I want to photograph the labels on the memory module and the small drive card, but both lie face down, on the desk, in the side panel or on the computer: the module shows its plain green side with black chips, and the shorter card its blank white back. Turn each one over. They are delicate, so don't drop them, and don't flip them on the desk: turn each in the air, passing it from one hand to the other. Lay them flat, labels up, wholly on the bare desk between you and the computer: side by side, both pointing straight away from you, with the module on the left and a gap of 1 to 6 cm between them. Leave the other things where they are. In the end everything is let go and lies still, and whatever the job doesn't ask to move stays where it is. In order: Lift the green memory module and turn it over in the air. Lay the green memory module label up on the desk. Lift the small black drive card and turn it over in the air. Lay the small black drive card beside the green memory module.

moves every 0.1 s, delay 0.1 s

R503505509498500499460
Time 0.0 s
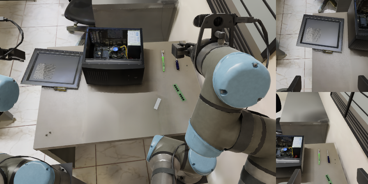C561 R551607352510557581599488496087 L396646359495589546600500510087

R507510517496500499460
R513521533493499498460
R517528541491499498473
R520538550489498497487
R522542552488498497500
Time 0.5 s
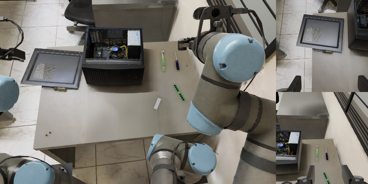C561 R556615363511564576599485498045 L396646359495589546600500510087

R523547551488498497500
R524549549488498497500
R523552545488497498500
R523555544487497498500
R522558539487497498500
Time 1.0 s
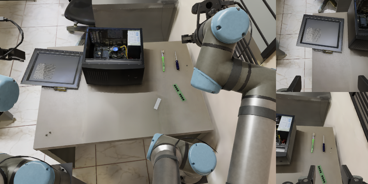C561 R566636385511577563598481506044 L396646359495589546600500510087

R522560537487497498500
R521562532488496498500
R521563530488496499500
R520566525488496499500
R519566523488496500500
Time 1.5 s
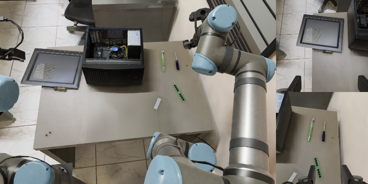C561 R575664401510587548597480515044 L396646359495589546600500510087

R518569518488496500500
R517570515488496500500
R516571510488496500500
R515571507488496500500
R513572503488495501500
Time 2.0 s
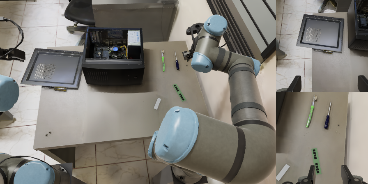C561 R583695408508595531596484524044 L396646359495589546600500510087

R512572500488495501500
R510572496488495501500
R510573493489496501500
R507572488489495502500
R506572485489495503500
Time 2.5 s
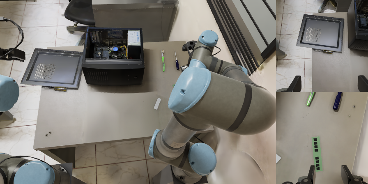C561 R588727407504599514594491534044 L396646359495589546600500510087

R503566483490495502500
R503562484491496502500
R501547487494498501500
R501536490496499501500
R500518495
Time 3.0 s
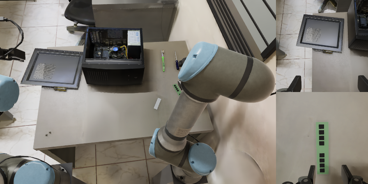C561 R589754401501600501592499540044 L396646359495589546600500510087

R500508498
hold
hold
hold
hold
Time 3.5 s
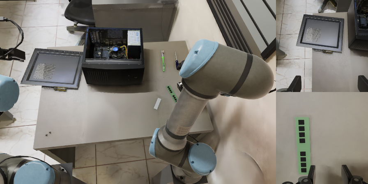C561 R589757400501600500592499540044 L396646359495589546600500510087

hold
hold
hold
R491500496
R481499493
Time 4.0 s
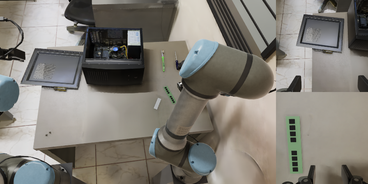C561 R589757400501600500592499540044 L396646359495589546600500510087

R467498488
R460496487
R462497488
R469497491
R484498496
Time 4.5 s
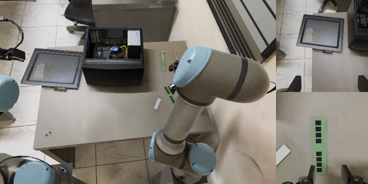C561 R575756395501600500592499540044 L396646359495589546600500510087

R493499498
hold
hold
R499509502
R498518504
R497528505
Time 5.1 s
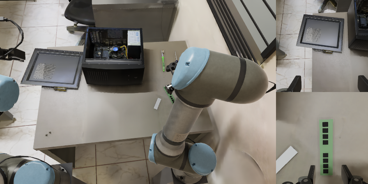C561 R572757395501600500592499540044 L396646359495589546600500510087

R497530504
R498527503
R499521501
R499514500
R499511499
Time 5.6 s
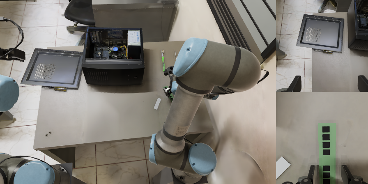C561 R571769396501600500592499540044 L396646359495589546600500510087

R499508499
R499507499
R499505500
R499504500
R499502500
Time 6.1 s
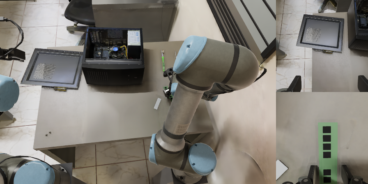C561 R571772396501600500592499540044 L396646359495589546600500510087

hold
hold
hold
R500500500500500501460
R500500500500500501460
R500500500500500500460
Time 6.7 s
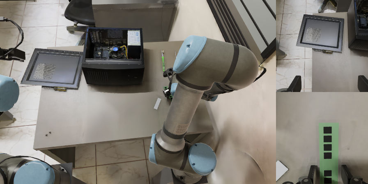C561 R571772396500600500592500540037 L396646359495589546600500510087

R500500499500500500470
R500500499500500500471
R500500499500500500471
R500500499499500500471
hold
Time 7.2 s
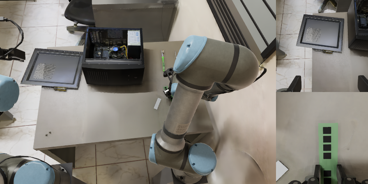C561 R571772396500600500592500540029 L396646359495589546600500510087

hold
hold
hold
R500490499 L505502509501499498462
R500480499 L510504519503498495462
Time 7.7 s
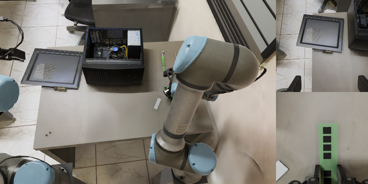C561 R571772396500600499592500540029 L396646359495589546600500510087

R486468495499500502490 L520509536506496491463
R471464491498499505490 L525513545507495488479
R454459486494498511490 L532517554508493484500
R449456485491498516490 L535518558509493482500
R447454486488497520490 L539521559510493480500
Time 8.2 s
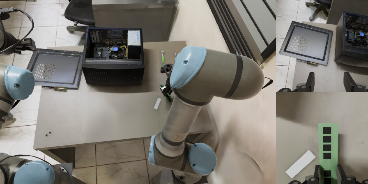C561 R560758392491599494590511541029 L407650377507583555597482516049

R448453487487497522490 L540522558510494479500
R451454489486496524490 L543525554509495477500
R453454490486497525490 L544525552509495475500
R456456492486497526490 L544527545509496474500
R459457493485497526490 L544528539509497472500
